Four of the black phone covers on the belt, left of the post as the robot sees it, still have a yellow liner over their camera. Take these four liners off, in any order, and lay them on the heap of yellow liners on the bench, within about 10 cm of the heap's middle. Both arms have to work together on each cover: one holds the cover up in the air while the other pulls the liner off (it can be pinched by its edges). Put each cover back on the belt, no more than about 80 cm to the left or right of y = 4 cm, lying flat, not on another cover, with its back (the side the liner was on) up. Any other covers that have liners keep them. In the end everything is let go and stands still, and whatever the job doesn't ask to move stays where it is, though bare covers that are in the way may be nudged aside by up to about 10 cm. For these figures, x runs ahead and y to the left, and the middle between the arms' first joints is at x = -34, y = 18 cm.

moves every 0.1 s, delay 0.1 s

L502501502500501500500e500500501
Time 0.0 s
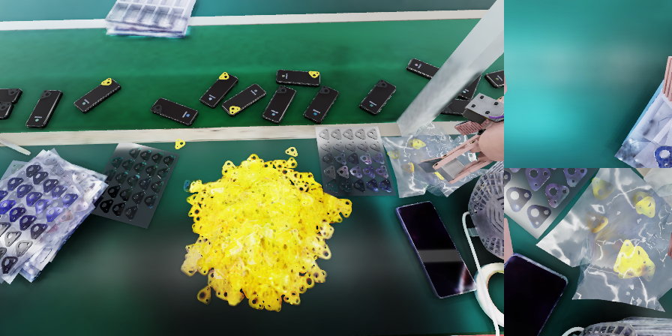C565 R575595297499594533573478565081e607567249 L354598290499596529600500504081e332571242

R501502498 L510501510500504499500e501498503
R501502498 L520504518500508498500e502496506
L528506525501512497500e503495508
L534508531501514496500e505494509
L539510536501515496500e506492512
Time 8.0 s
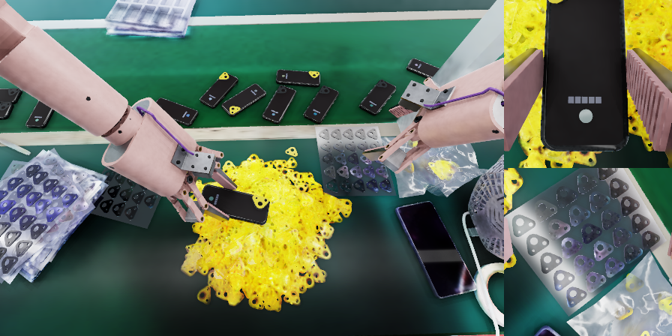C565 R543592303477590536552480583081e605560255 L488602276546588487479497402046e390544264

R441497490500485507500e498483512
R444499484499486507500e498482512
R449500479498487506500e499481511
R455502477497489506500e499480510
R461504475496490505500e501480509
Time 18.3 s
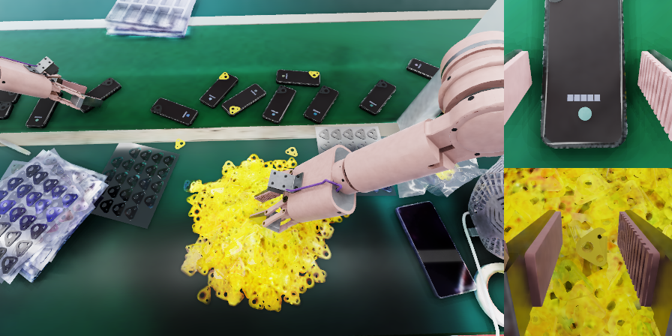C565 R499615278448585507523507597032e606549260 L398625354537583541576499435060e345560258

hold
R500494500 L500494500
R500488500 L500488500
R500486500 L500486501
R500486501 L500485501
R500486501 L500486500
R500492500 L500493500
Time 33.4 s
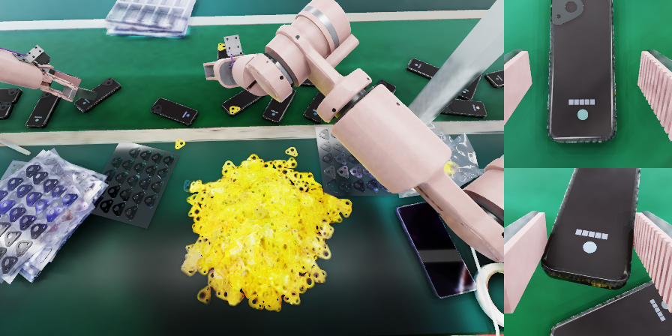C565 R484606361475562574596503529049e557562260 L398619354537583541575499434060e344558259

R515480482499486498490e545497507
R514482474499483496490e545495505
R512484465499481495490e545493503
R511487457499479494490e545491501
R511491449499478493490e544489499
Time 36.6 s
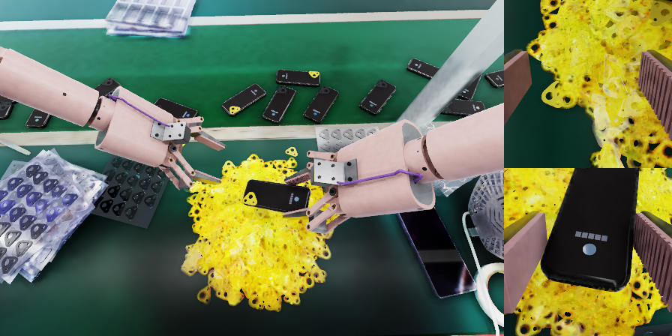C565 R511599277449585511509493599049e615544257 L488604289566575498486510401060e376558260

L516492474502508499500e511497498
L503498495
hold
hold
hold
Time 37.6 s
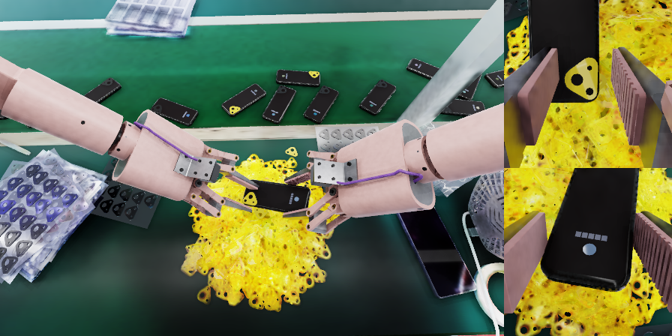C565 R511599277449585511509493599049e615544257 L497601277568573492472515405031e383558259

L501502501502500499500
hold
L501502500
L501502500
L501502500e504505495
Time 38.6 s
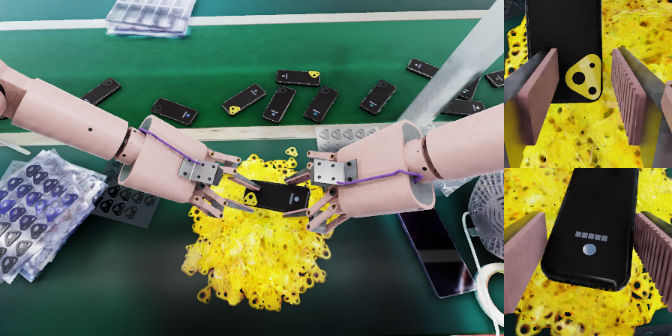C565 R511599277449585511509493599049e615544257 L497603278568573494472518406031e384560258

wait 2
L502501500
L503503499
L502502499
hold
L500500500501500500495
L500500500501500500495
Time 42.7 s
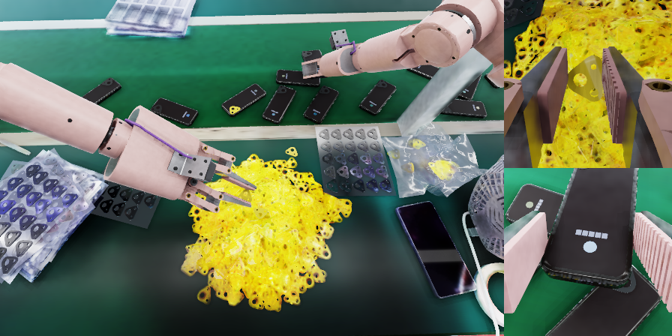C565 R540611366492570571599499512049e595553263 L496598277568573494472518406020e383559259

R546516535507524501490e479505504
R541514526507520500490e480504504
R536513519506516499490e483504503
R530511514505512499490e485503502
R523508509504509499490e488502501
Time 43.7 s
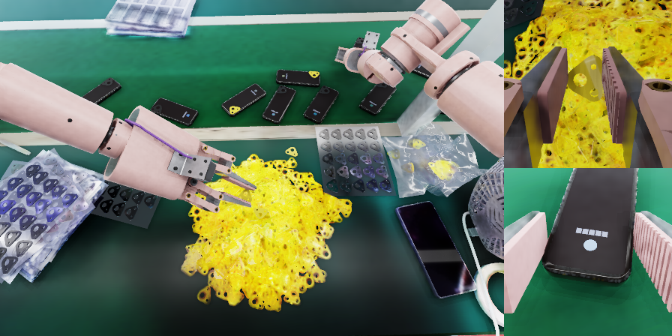C565 R566620382524559577595501470049e583556265 L496598277568573494472518406020e383559259

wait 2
R500501500 L500506500
R500503500 L500512500
R499503500 L499515500
R500503500 L499515499
R500504500 L500514499
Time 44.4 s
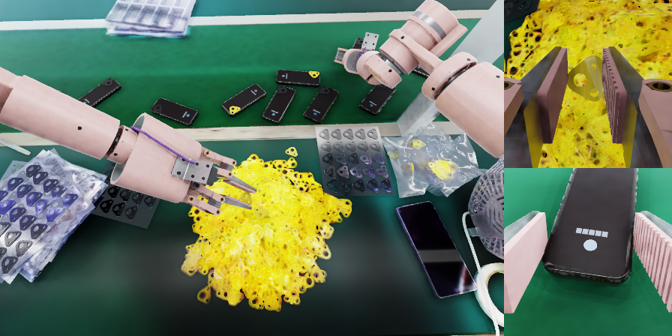C565 R566621382524559577595501470049e582556265 L496602277568573494472518406020e382560258

R500503500 L500510500
R500503500 L500510500
R500503500 L500513500
R500504499 L499515500
R500504499 L500514500
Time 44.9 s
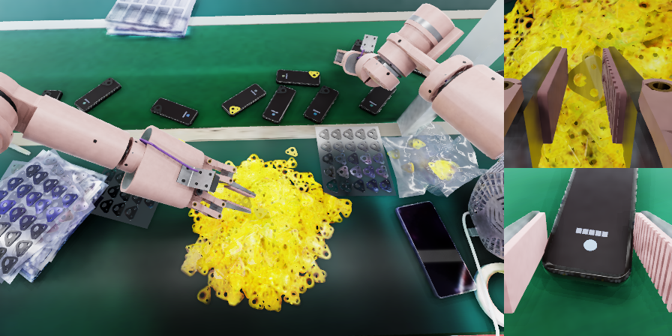C565 R566623382524559577595500470049e581556265 L496609278568573494472518406020e382563256

R500503500 L500513499
R500502500 L500510499e502507493
R500504500 L500509500e503507493
R500505500 L500508500
R500503500 L499509499
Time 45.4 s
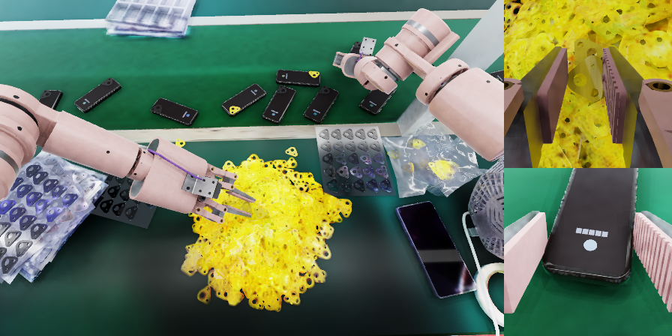C565 R566624382524559577595500470049e581557265 L496614278568573494472518406020e382566253

L500509499
L500506500
R500500500500500500515 L500502500500500500514
R500500500500500500515 L500501500500500500513
R500500500500500500512 L500500500500500500509
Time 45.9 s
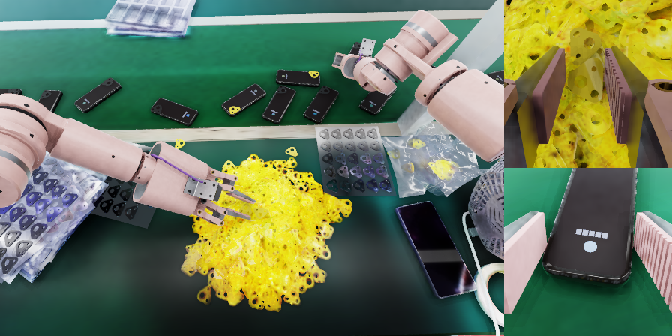C565 R566625382524559577595501470055e580557265 L496617278568573494472518406027e382567252

hold
hold
hold
hold
R500494500 L500494500500500500532
R500488500 L500488500500500500532
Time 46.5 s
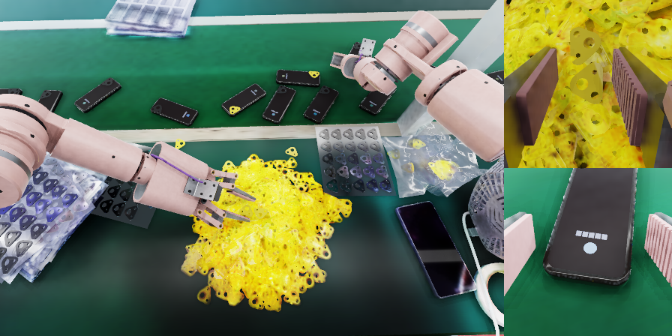C565 R566624382524559577595501470061e580557265 L496617278568573494472518406036e382567253

R500486500 L500486500500500500522
R500486500 L500486500500500500505
R500487500 L500487501
R500493500 L500493501
R500498500 L500498500
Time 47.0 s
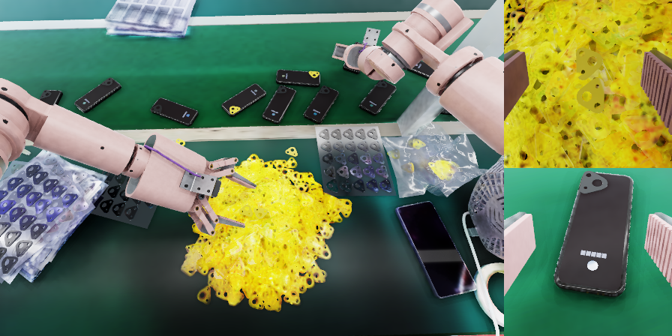C565 R565618382524559577595501470061e583555265 L496611277568573494472518406063e383565254

hold
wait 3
L501501505500498500500e501499500
L502503517499493500500e502499500
L502505533498486500500e503500499
L502507547498480499500e503500498
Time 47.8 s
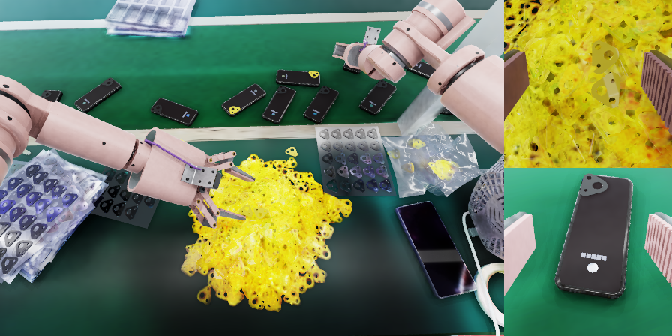C565 R566618382524559578595501470061e583555266 L496612283568573498479517404063e383565254

L501507556498476498500e504500498
L497508562497473497500e505500498
L493508564498473495500e505500497
L489508563498473494500e505501497
L487508559498474494500e507500497
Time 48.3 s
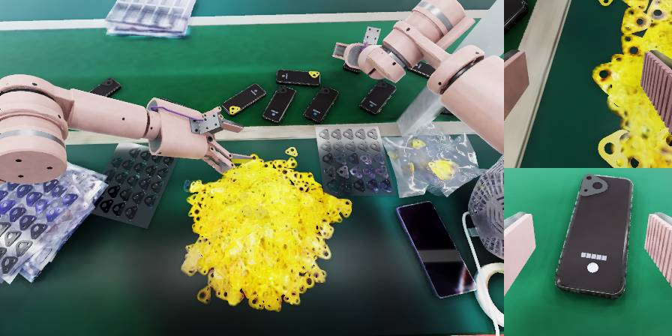C565 R566618382524559578595501470061e583555266 L494615315566569528528512405063e385565253

L487508553499477494500e508499497
L487506545499480493500e507499497
L488506536499483493500e505500497
L491506527499487493500e505500498
L494505519499490495500e504500498
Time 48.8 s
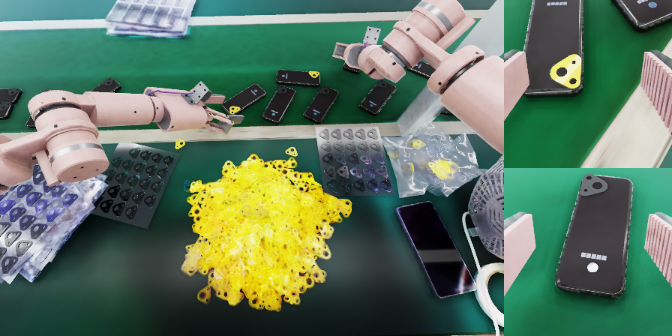C565 R566618382524559578595501470061e583555266 L486619340559562551564503423063e389565252

L495504513499493496500e503499499
L498501507500497498500e501500499
L499501502e501500499
hold
hold
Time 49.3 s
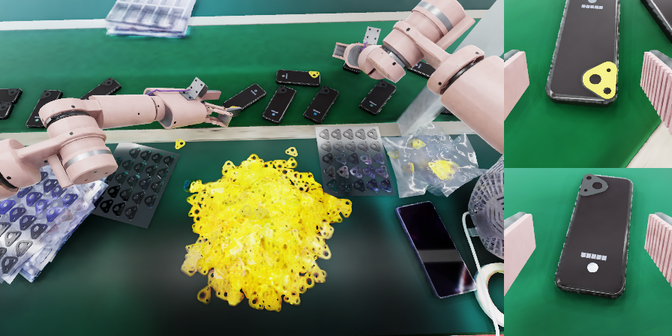C565 R566618382524559578595501470061e583555266 L485620344557560556570500429063e390564251

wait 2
L502501503503501497500
L503502506505502494500
L501509503503501496500
L499510501
L500509499
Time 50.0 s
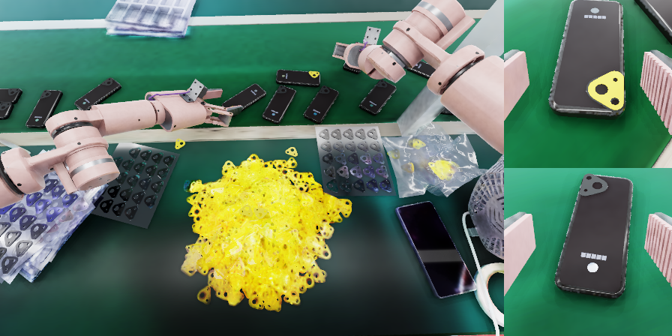C565 R566618382524559578595501470061e583555266 L486621346561553558569500428063e390566250

L500507500
L500505500
L500503500
hold
L500500500500500500471
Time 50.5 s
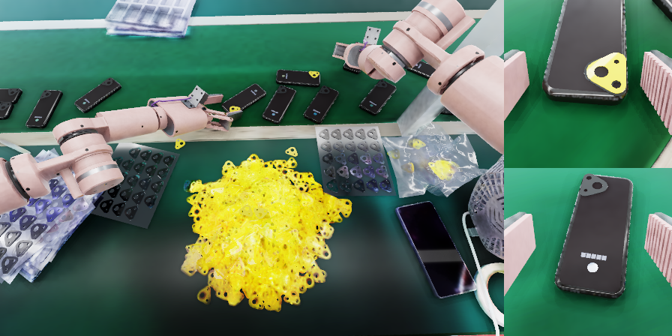C565 R566618382524559578595501470061e583555266 L485625346561553558569499428063e391566249

L500499500500500500471
L500500499499500500479
L500500500500500500488
L500500500500500500488
L500500500500500500488
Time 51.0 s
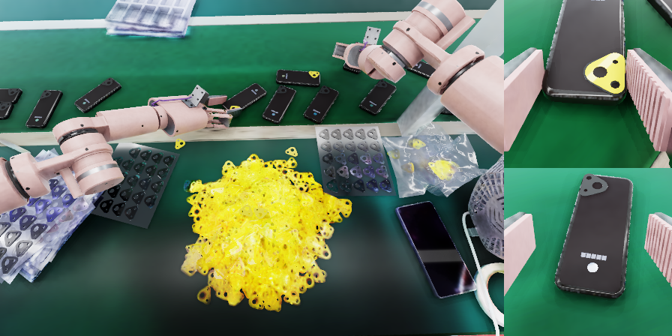C565 R566618382524559578595501470061e583555266 L486624346562553558569499428047e391566249

L500494500
L500488500
L500486500
L500486500e491498507
L500490500e493497507
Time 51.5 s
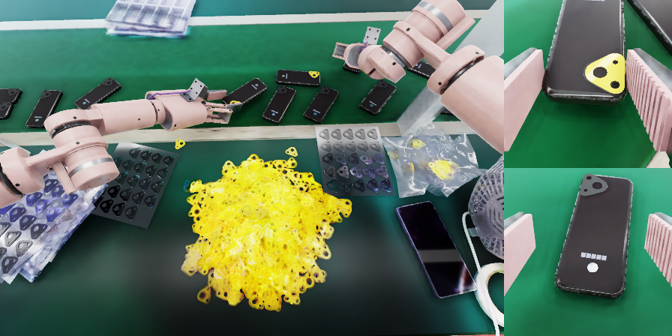C565 R566618382524559578595501470061e583555266 L486619346562553558569499428047e389566250

L499496501
hold
hold
hold
R496496502501498499500e502499500
R485487505502492498500e507496501
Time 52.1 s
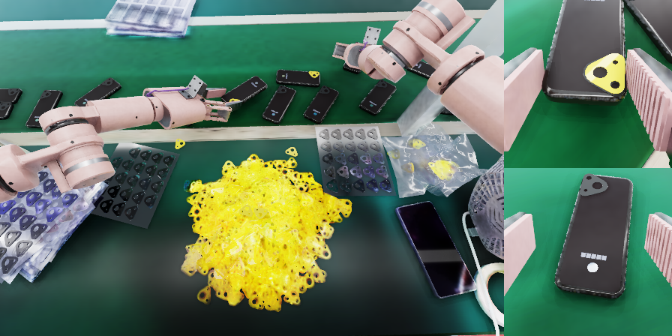C565 R565617382523558578596500471061e585554266 L486618346562553558569499428047e388566251

R470476507502485497500e513491502
R457467505503479495500e518486503
R444462497504473494500e523481502
R435464483503468492500e528478501
R433470465503465490500e530475499
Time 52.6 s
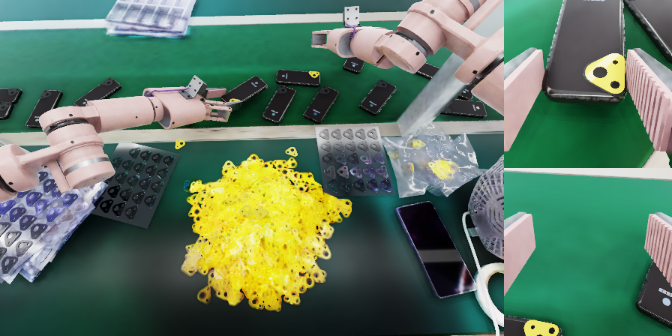C565 R542603381497553584599492509061e593548266 L486618346562553558569499428047e388566251

R434480445502463489500e532472497
R440492425499462488500e533470494
R450500408497463488500e532469492
R463507395496464490500e532469488
R476511388494466492500e531470485
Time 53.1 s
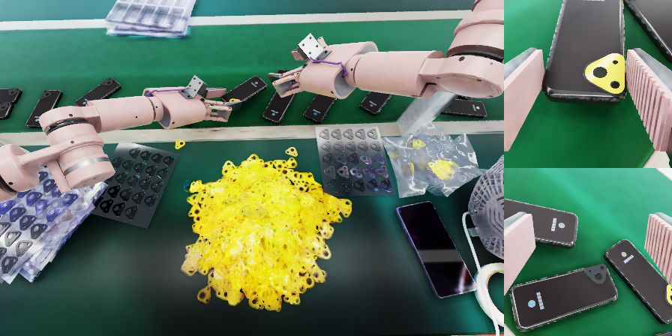C565 R510597342453559565566475571061e609533264 L486618346562553558569499428047e387566251

R488511387493471494500e528473484
R496507393493475496500e524476484
R501504403492479497500e520479485
R504500420493485499500e515483487
R503498441495489500500e511488489
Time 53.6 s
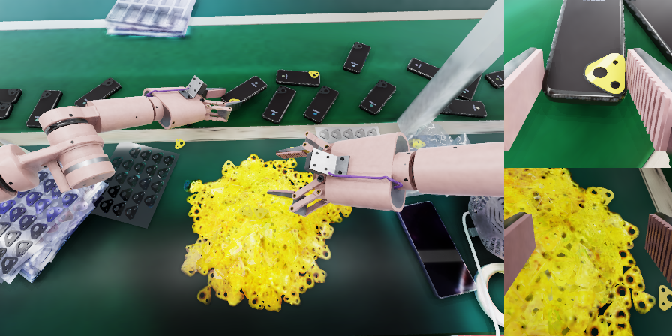C565 R506601285434570529522481596061e622521257 L486618346562553558569499428047e387566251

R503498467497494500500e506493494
R501499489e502497498
R500500498
hold
hold
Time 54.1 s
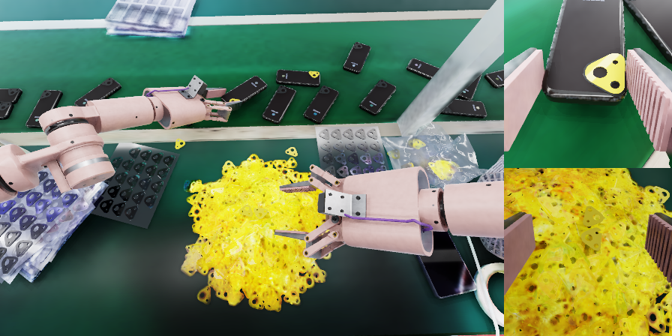C565 R507600273433571521514485598061e625517254 L486618346562553558569499428047e387566251

hold
L501500498500501500490e499500501
L502500493500503501490e497502500
L503499486500505502490e495505498
L505499478500507502490e493508496
L507500470501509503490e490511494
L509500462501512503490e489512493
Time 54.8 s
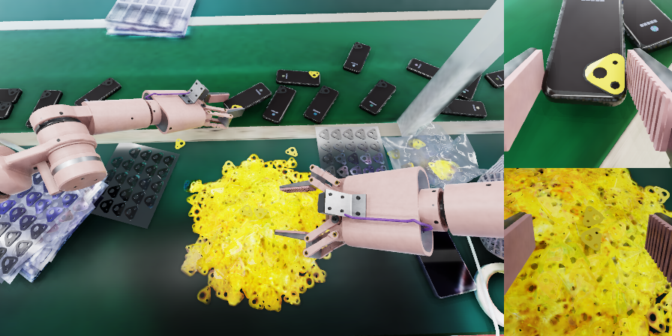C565 R507600273433571521514485598061e625517254 L489617337566555552560503420047e384569250

L511498453501515503490e488513492
L511496445501518502490e487513491
L511494438501520501490e486514490
L509491434501521500490e486513490
L507489432502522500490e487512490
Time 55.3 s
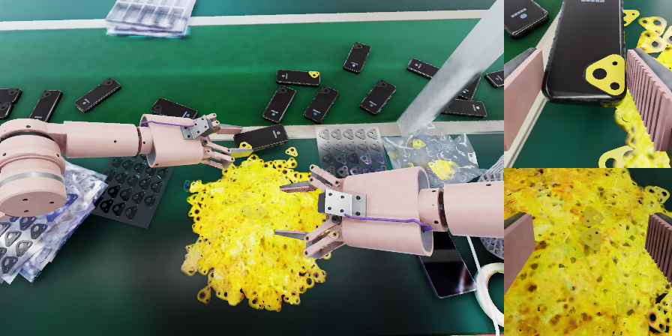C565 R507600273433571521514485598061e625517254 L495614310576557531533507406047e378575246

L505487434503521499490e488511491
L502486439503519498490e489510491
L500487448503516497490e490508492
L499489461503512497490e493506494
L498494477502507499490e496503497
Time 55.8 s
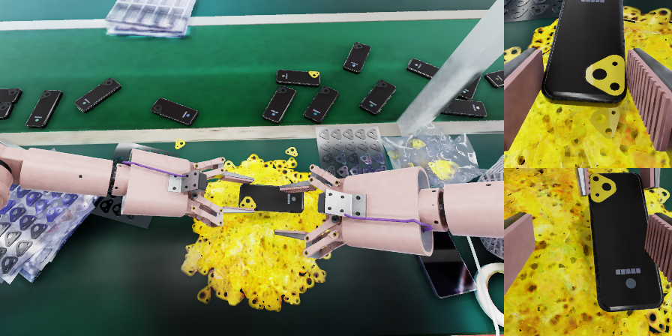C565 R507600273433571521514485598061e625517254 L497607279585553506498513401047e373580241

L499498492e499500499
hold
hold
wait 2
R501503501
R501505501500499500500
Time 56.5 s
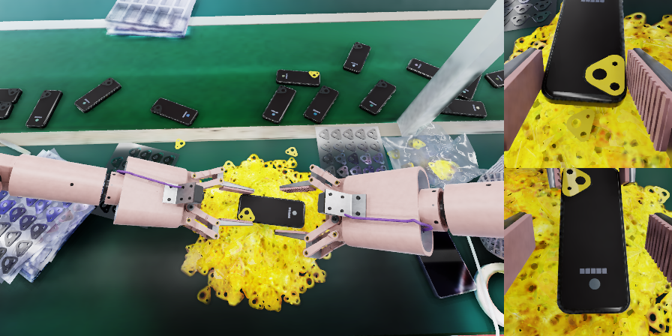C565 R507601273432571521514485598061e625517254 L497606275585553503494514401047e372580241

R501506501
R500505502
R500504501500499499500
R500504501
R500503501
